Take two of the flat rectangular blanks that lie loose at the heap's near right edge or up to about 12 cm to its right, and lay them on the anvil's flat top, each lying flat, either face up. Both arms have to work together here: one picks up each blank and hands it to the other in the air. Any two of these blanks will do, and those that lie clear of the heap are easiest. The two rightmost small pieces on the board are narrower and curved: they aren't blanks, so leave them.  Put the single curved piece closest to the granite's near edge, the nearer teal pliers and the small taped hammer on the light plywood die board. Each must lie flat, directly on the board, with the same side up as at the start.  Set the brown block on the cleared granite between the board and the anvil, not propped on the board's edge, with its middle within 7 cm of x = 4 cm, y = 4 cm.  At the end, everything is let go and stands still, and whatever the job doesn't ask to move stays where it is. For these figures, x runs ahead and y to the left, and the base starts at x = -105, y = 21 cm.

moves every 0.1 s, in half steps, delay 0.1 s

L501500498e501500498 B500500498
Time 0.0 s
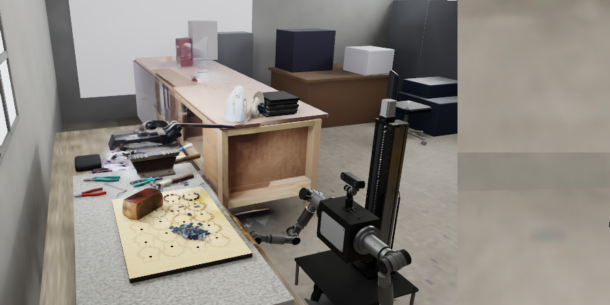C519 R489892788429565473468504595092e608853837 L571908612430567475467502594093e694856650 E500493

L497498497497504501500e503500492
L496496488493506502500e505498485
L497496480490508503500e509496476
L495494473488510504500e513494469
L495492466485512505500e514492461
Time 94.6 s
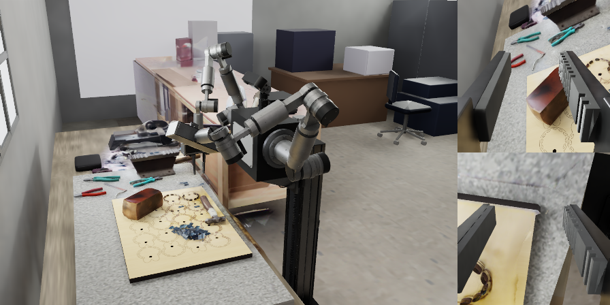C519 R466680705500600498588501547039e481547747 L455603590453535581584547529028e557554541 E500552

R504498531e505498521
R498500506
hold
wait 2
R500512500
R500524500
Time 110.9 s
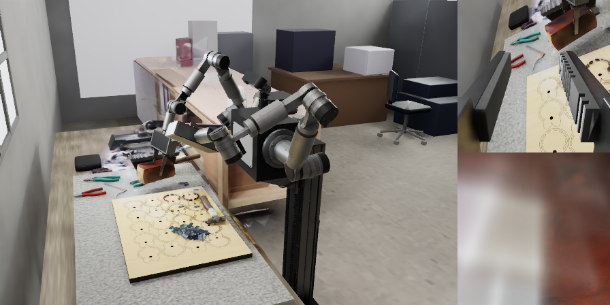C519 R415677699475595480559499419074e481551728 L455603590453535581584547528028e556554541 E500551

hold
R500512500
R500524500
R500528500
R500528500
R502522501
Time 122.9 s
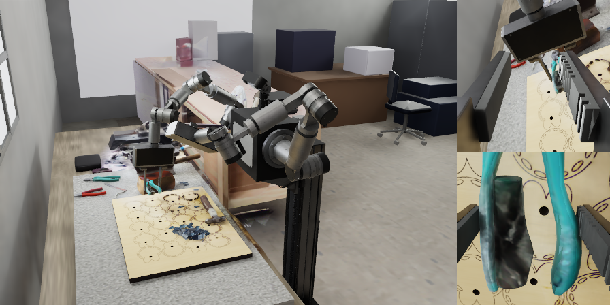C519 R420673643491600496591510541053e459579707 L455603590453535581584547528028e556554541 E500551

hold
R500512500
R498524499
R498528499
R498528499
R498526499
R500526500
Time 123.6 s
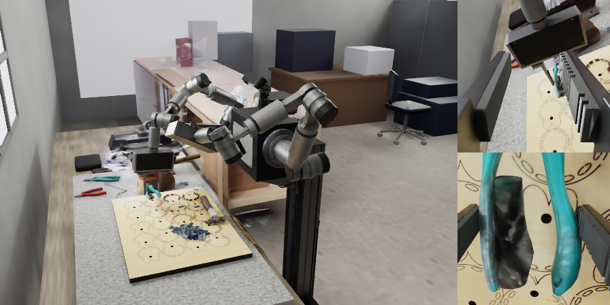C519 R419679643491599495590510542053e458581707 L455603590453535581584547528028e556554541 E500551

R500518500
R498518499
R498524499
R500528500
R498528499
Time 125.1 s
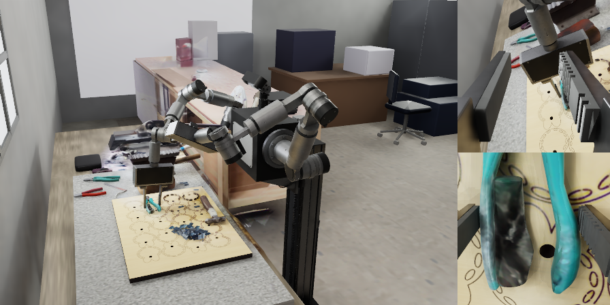C519 R419693642491599495590510542061e454587705 L455603590453535581584547528028e556554541 E500551

R504476501
R504472501
R501472503
R501472503
R504474501
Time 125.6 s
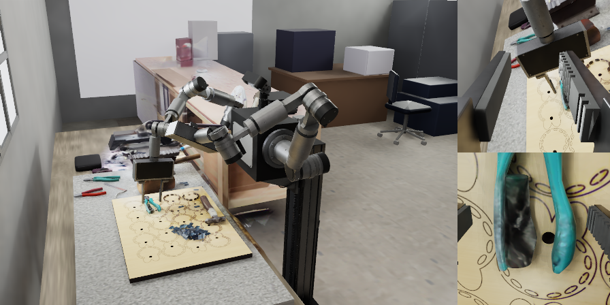C519 R419687643490599495590511541066e455584706 L455603590453535581584547528028e556554541 E500551

R504474501
R502472501
R502472501
R504472501
R504472501
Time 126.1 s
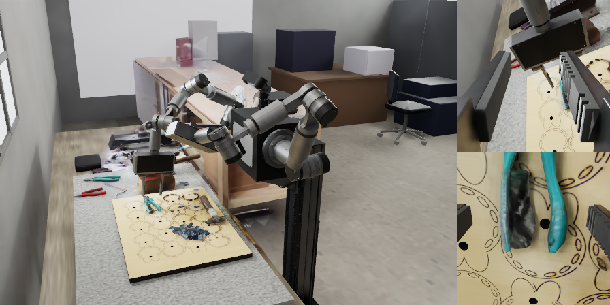C519 R419680643490599496590511541066e457581707 L455603590453535581584547528028e556554541 E500551

R502474501
R500486500
hold
hold
hold
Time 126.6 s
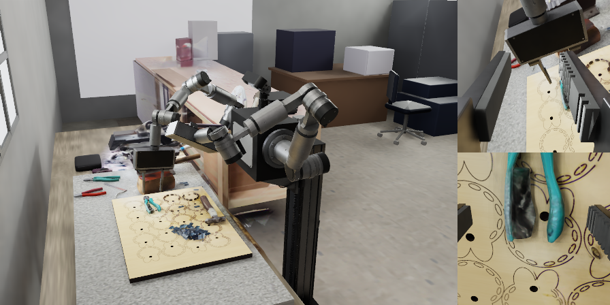C519 R420676643490599496590511541066e458579708 L455603590453535581584547528028e556554541 E500551

hold
hold
hold
hold
hold
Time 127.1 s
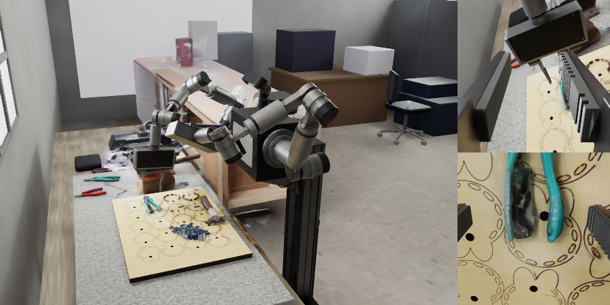C519 R420676643490599496590511541066e458579708 L455603590453535581584547528028e556554541 E500551

hold
hold
hold
hold
hold
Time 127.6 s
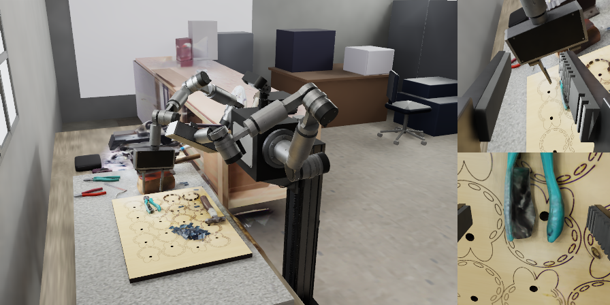C519 R420676643490599496590511541066e458579708 L455603590453535581584547528028e556554541 E500551

done
